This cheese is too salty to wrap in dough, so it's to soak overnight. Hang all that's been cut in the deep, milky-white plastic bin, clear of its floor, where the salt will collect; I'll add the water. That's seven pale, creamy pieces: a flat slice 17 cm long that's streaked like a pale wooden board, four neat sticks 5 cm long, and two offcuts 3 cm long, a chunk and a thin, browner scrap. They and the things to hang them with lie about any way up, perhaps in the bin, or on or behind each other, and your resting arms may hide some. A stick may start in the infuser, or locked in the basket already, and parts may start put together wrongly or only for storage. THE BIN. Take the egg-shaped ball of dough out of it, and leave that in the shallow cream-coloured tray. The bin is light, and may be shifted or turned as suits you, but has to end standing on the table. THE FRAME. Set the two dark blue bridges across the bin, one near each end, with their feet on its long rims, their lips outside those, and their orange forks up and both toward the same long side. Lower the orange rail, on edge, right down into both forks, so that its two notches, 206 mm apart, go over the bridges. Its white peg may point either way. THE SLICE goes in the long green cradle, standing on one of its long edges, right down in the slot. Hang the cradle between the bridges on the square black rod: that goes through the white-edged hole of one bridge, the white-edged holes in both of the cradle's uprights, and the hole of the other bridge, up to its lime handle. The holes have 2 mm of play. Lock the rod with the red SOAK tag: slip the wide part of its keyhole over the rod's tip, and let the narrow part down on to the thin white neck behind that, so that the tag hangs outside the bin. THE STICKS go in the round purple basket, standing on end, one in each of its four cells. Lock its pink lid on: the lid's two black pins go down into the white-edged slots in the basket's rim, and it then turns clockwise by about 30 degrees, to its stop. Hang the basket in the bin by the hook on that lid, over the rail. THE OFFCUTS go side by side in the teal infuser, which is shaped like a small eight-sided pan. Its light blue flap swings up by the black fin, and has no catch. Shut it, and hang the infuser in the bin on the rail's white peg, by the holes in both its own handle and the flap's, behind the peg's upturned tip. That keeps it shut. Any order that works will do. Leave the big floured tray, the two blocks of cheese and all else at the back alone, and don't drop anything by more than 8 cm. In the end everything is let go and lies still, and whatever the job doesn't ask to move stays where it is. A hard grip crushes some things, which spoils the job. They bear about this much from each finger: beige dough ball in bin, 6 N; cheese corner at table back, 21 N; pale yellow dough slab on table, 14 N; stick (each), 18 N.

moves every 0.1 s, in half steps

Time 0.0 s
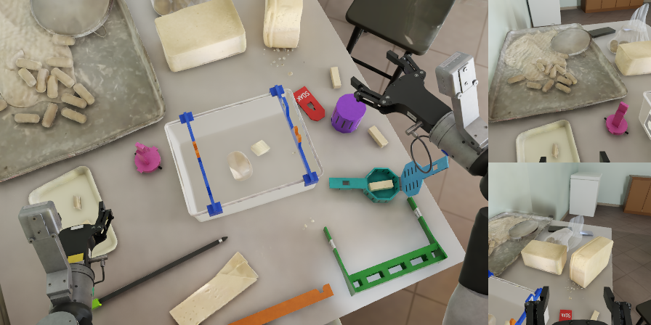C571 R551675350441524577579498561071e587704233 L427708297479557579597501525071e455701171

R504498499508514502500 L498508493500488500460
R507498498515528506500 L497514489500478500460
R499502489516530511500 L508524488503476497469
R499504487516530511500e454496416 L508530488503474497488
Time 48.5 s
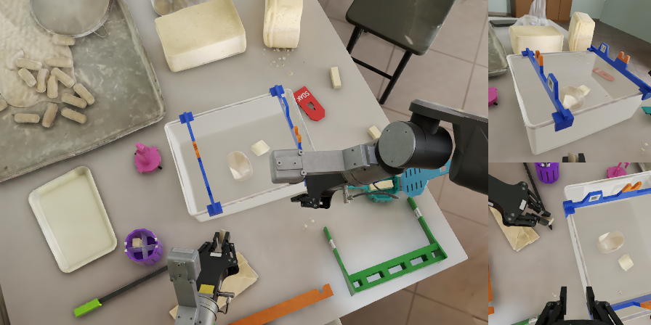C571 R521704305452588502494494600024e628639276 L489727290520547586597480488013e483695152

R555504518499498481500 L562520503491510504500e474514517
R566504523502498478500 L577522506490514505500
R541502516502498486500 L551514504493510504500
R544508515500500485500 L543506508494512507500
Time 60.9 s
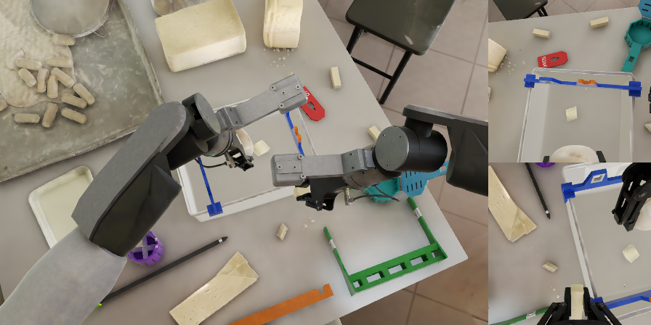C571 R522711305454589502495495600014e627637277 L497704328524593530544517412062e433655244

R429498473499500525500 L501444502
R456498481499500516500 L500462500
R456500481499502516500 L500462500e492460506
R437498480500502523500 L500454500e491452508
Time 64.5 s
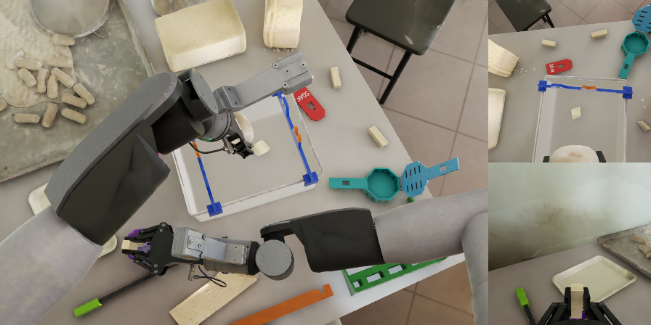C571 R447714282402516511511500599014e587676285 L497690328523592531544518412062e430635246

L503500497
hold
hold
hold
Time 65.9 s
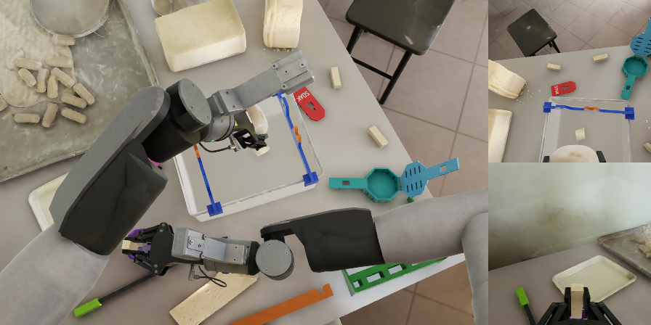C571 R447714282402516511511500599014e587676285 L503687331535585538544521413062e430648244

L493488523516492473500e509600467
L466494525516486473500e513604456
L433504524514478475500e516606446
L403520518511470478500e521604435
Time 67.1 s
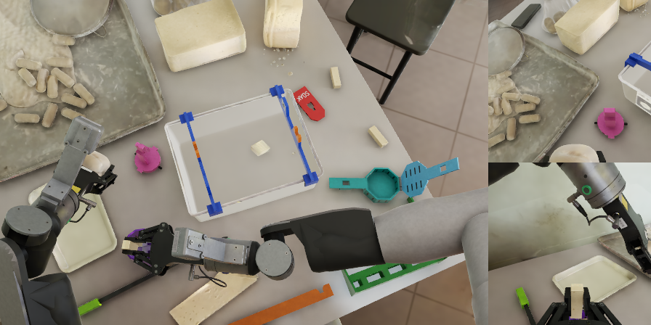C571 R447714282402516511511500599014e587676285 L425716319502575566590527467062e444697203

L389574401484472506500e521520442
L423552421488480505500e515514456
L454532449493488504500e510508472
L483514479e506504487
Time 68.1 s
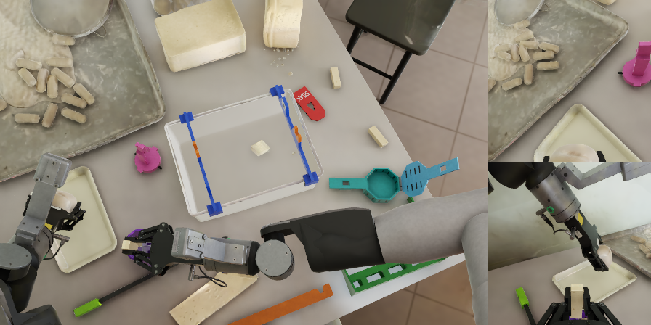C571 R447714282402516511511500599014e587676285 L410727306491579560593529476062e447699194

L502534499
L502530499e497500489
L501524498e491498489
L497518495
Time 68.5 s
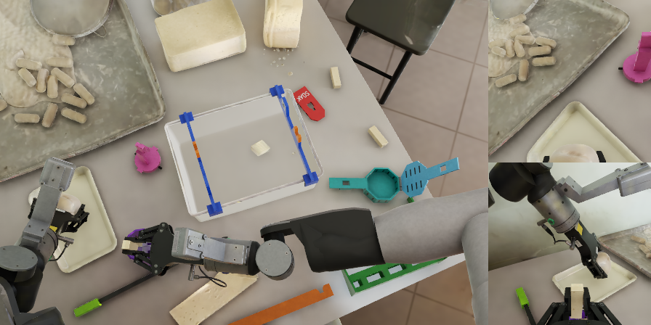C571 R447714282402516511511500599014e587676285 L411732306491579560593529476062e447700193

L501514498
L500516500
L502520501
L502520499
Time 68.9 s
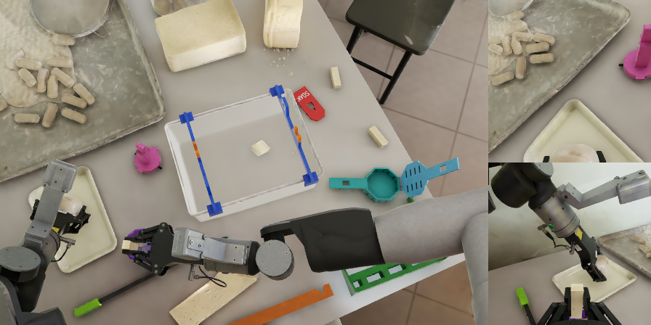C571 R447714282402516511511500599014e587676285 L410734306491579560593529476062e448700193

L501514498
L501508498
L500506500
L500504500e493498496
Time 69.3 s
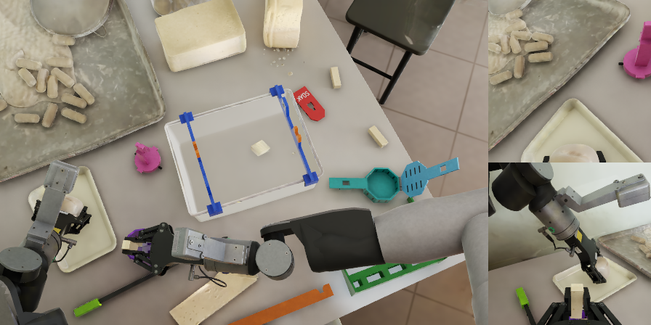C571 R447714282402516511511500599014e587676285 L411735306491579561593529476062e448700193

L501504498e491498495
L499504498
L501504498
L501504498
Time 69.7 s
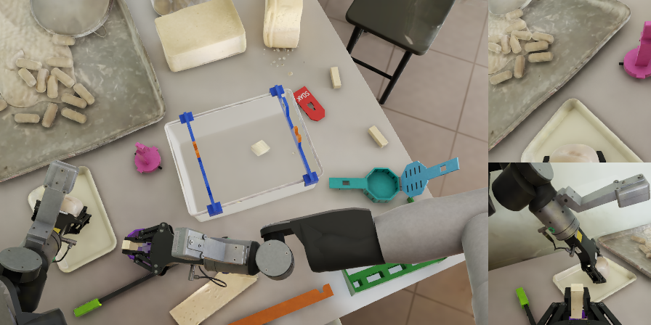C571 R447714282402516511511500599014e587676285 L410735306491579560593529476062e447700192

hold
hold
hold
L501502498500500500510
L501502498500500500510
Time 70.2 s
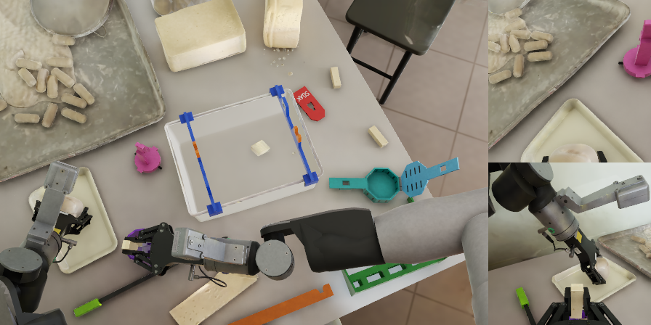C571 R447714282402516511511500599014e587676285 L411736305491579560593528476067e447700192

L500500500500500500507
hold
hold
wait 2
R498512499
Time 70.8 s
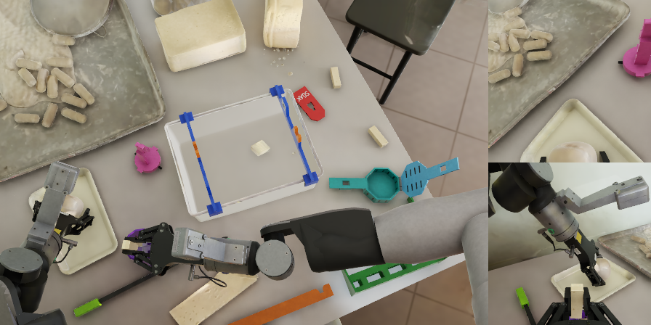C571 R447714283402516511511500599014e587676285 L411736305491579560593528476070e447700192

R498522499
R495528494
R496524493
R496518493
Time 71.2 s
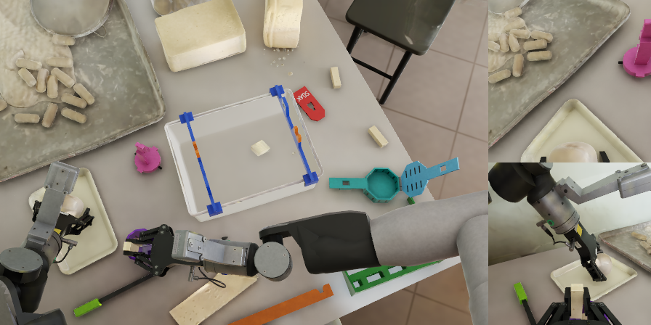C571 R447718282402516511511499599014e586678284 L411736305491579560593528476070e447700192

R497512495
R499510496
R499512496
R499516496
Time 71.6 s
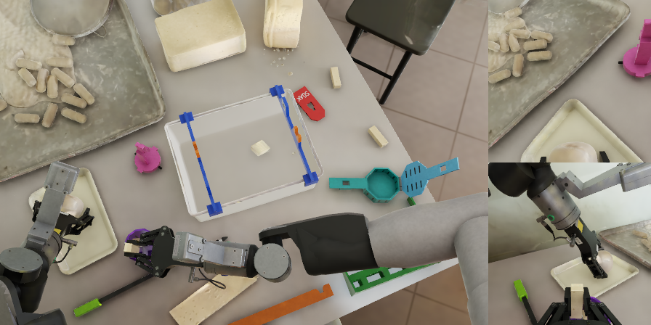C571 R446721282402516511511500599014e585679284 L411736305491579560593528476070e447700192

R499516496
R499510498
R499504498
hold
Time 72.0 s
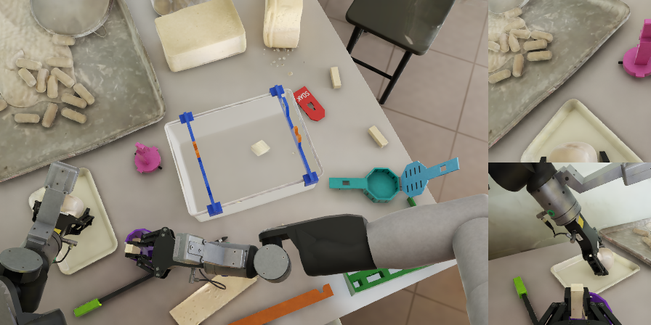C571 R446722282402516511511500599014e585679283 L411736305491579560593528476070e447700192

hold
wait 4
R500500500499500502514
R500500500499500502513
R500502500500500500509
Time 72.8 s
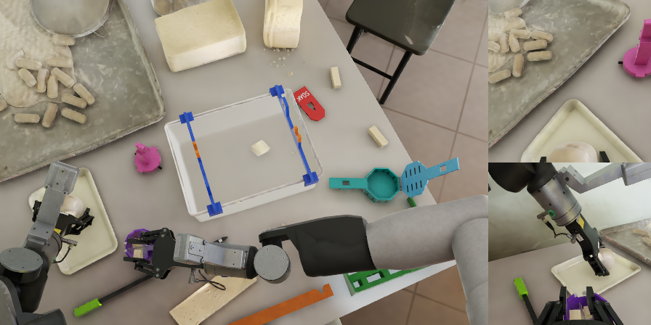C571 R446722282402516511511500599025e584679283 L411736305491579560593528476070e447700192

hold
hold
hold
R520478502 L500488492
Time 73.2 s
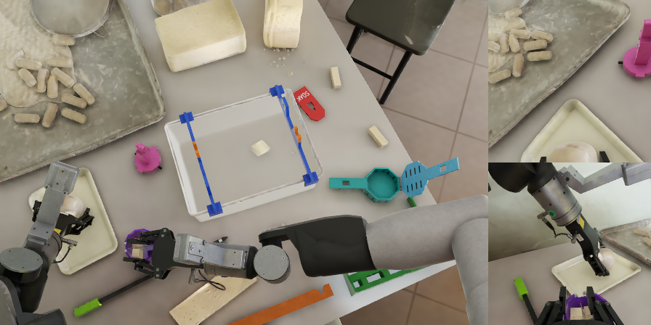C571 R446722282402516511511500599026e584679283 L411736305491579560593528476070e447700192

R541454502499500498500 L503476482
R538456507 L503480482
R536456519495504494500 L503484484501498498500
R544454529491508489500 L501482484504494495500
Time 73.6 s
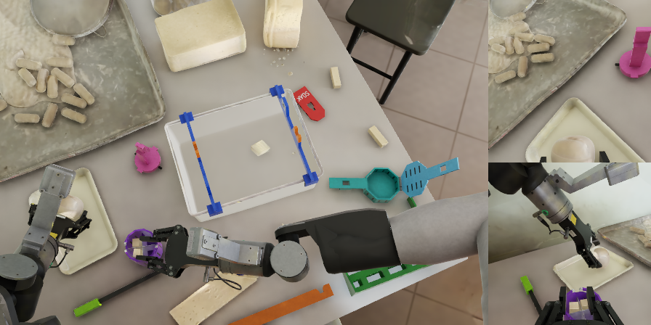C571 R455715282403521511512503599026e594673285 L411730303491579561593528478070e447700189

R550442537491508489500 L501480484506492495500
R532458526496504493500 L503490488503496497500
R534460526496506493500 L504492493506494495500
R544458527491508487500 L502490494506492493500
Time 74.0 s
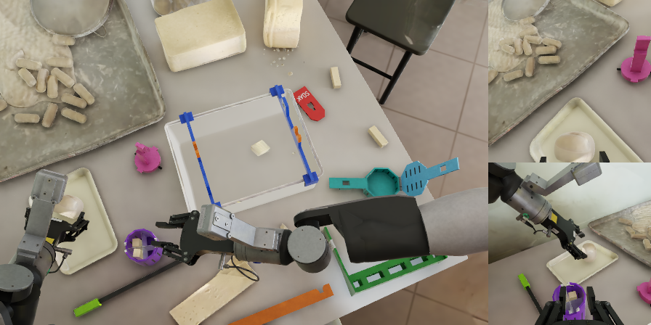C571 R461708286405528513516508598026e601667286 L411728301490577563595527482070e448700187

R552448538491508487500 L502488494508490494500e517506492
R533460528496504493500 L501492496506492495500
R537468530496506491500 L504494493504494495500
R551470533489508487500 L502490494506492495500
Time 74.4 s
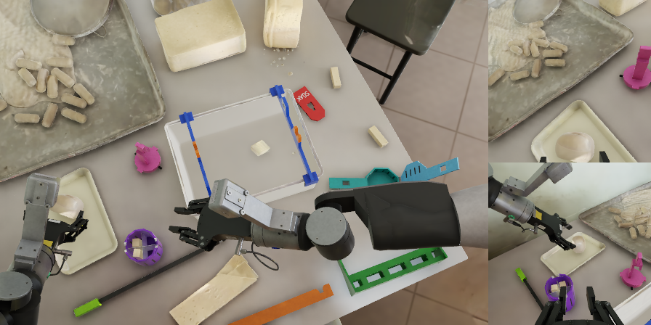C571 R471702292409539515522513597026e610658286 L411725300489574567596524489070e452701186

R558462544490510485500 L500488494508490494500
R539470532496506491500 L504494495506492495500
R541476531496506491500 L501500496
R555486535490508485500 L502504499
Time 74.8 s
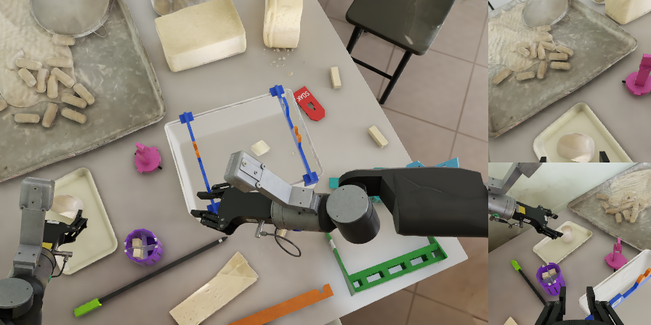C571 R481698298414549516528518594026e617651283 L411723300488572569597523494070e455702186

R563480547488510484500 L501504498
R542482533495506490500 L501504498e513504506
R542486535495508488500 L501504498e513504506
R555494535488508484500
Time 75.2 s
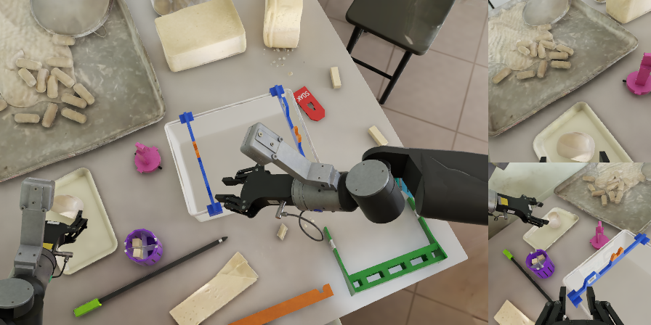C571 R492697304421559516534522591026e622646280 L411724300488572568597522494070e456703186

R563488547490510485500
R543490538495508490500
R544492536493508488500
R556496537488508484500
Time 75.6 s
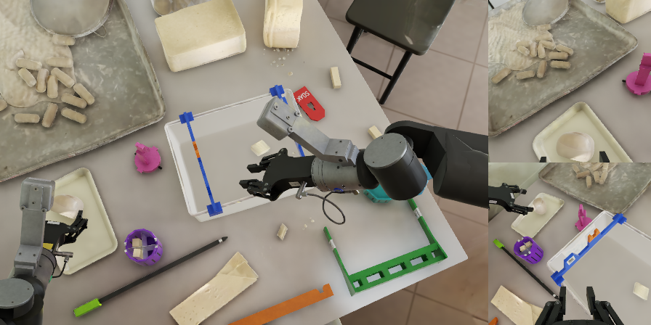C571 R502697310429569514541525588026e626642278 L411724300488572568597522494070e456703186

R563492549490510483500
R543492538495508488500
R542492535495508490500
R556496537490508485500
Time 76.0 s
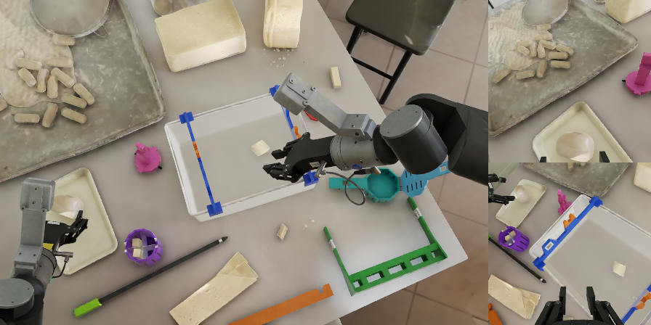C571 R513697317437577512548526584026e627639277 L411724300488572568597522494070e456703187

R566494546489510482500
R542490535493508490500
R542492535493508490500
R554498536490510485500
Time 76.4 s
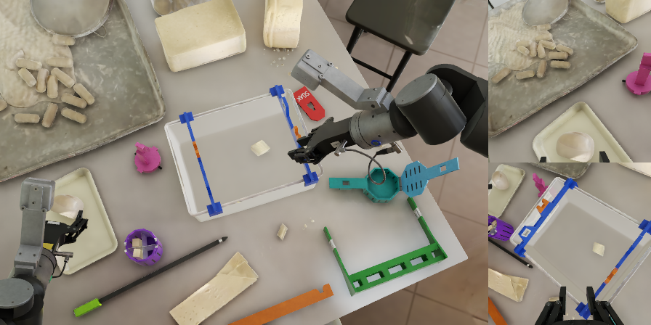C571 R522697322445583509554527580026e628638277 L411724300488572568597522494070e456703187

R562496545489512482500
R541494533493506490500
R538500534493506490500e493482508
R551510533490508485500e490478512
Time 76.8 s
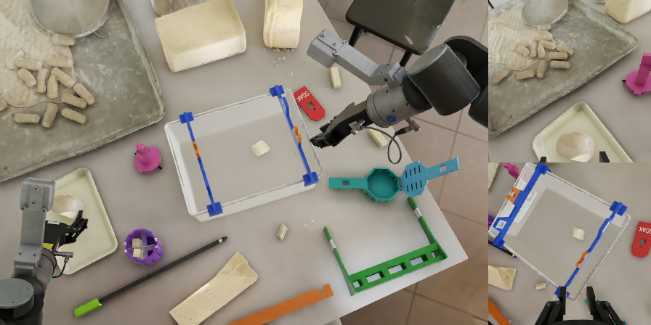C571 R534698329456590505562526574026e626636278 L411724300488572568597522494070e456703187

R561512543489510482500
R539506530493506490500
R541512533495506488500
R547524532491508487500
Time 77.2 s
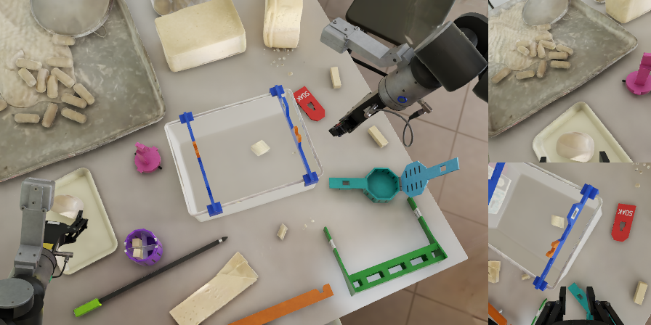C571 R543702335465594500568526569026e623629281 L411724300488572568597522494070e456703187

R558534538490508483500
R538520528495506488500
R533526524495506490500
R537542523491506489500e471482521
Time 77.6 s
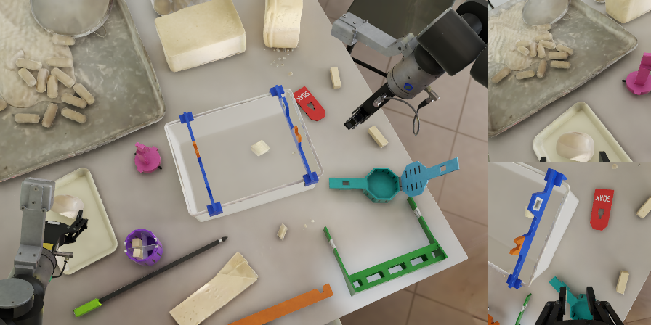C571 R551708340473596495573524564026e619625284 L411724300488572568597522494070e456703187

R547554526489506487500e464482525
R533534522495504490500
R529536521496504491500
R532552520495504490500
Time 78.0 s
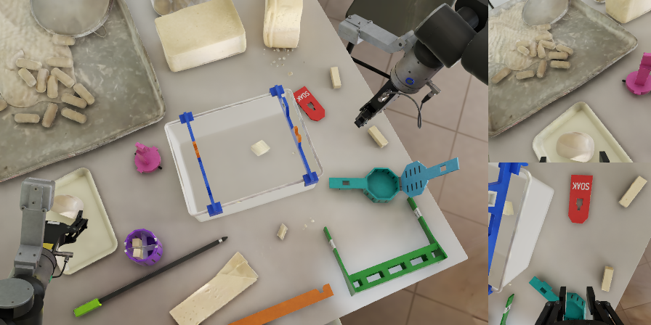C571 R558717344480598492576521561026e613623288 L411724300488572568597522494070e456703187

R539562517491506489500e459502526
R528546512494504492500e465500521
R525536514496504491500
R521532514496502493500
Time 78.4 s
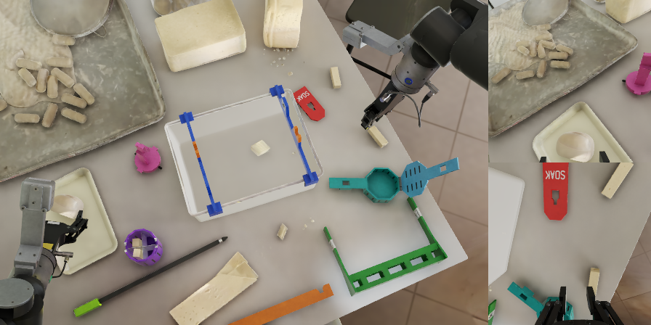C571 R563724347484598488579520558026e608624292 L411724300488572568597522494070e456703187

R522532511495502494500
R516528509497502495500
R515522506
R511518505497502497500
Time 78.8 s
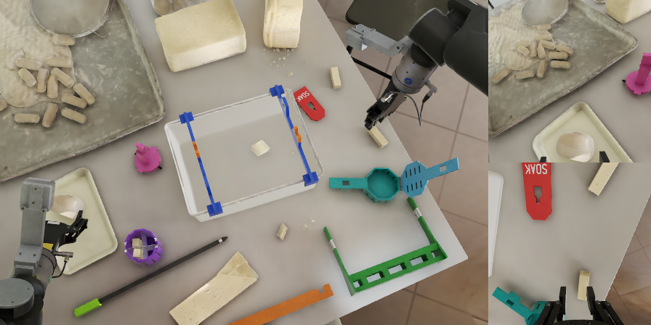C571 R567730349487598486581518556026e603627294 L411724300488572568597522494070e456703187

R509514505
R509514505
R510514503499500498500
R510514503499502496500
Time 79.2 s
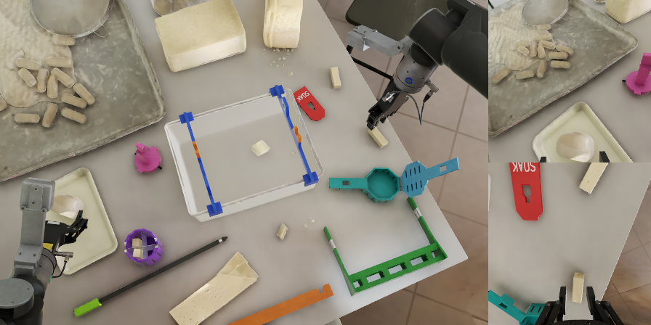C571 R568732350489598485581518556026e602628295 L411724300488572568597522494070e456703187

R505512504
R502506501
hold
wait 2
R498512499
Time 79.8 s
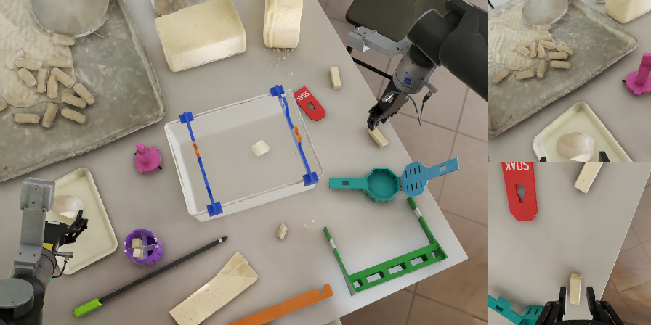C571 R569734350490598485582517555026e600629296 L411724300488572568597522494070e456703187

R497520497498498499500
R495522494
R497518497
R501516498
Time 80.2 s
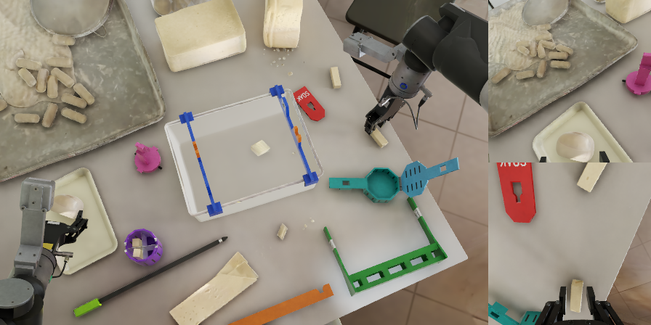C571 R568738349491598484581517556026e599631296 L411724300488572568597522494070e456703187

R498514499
R498514499e505516497
R496514499e505516497
R497512497
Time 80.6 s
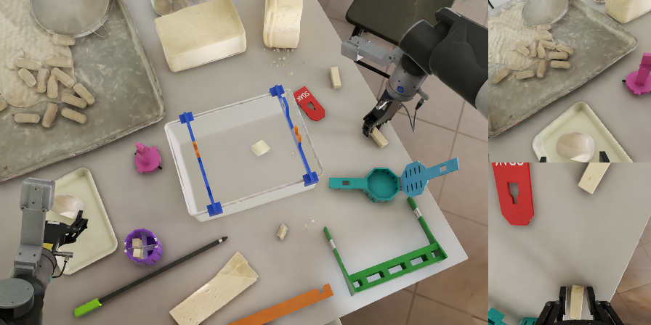C571 R568740349491598484581517556026e599633296 L411724300488572568597522494070e456703187

R501506498
hold
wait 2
R500502500501500502495
R500502500502500501495
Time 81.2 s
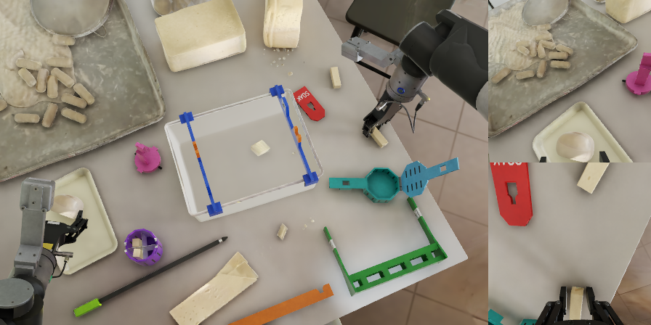C571 R568741349490598485581517556023e599634296 L411724300488572568597522494070e456703187

R501500498500500500492
R499500498500500500492
R500500500500500500492
R498500499500500500494
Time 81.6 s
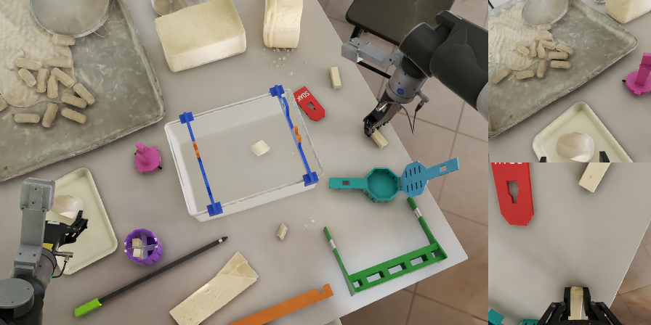C571 R568741349490598484581517556015e600634296 L411724300488572568597522494070e456703187

hold
hold
hold
R500500500500500500506
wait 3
R494466498499498502500
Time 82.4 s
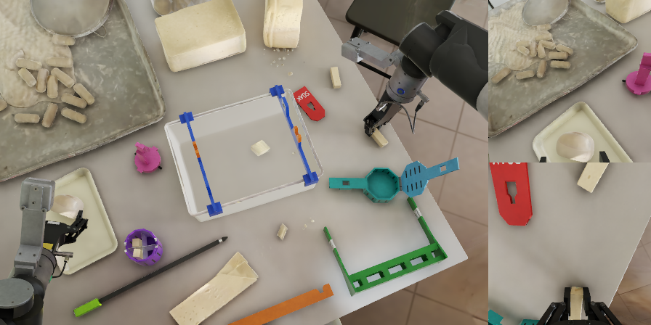C571 R568741349490598485581517556015e600634296 L411724300488572568597522494070e456703187

R491434495501498502500
R469412491510496509500
R447408481514494517500
R435404473515494521500
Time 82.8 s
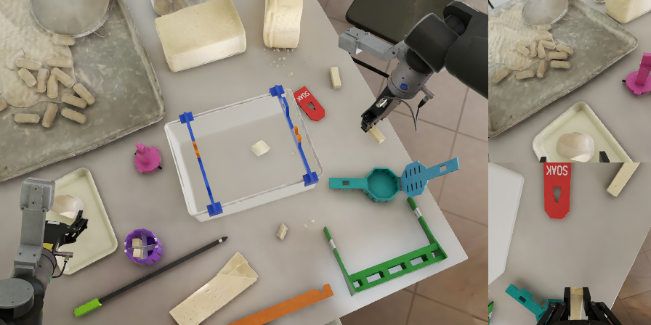C571 R562727346486598488579518559015e608627292 L411724300488572568597522494070e456703187

R437406471515494521500
R432412468517492521500e544464463
R427418464519490522500e537466465
R435438467518490518500
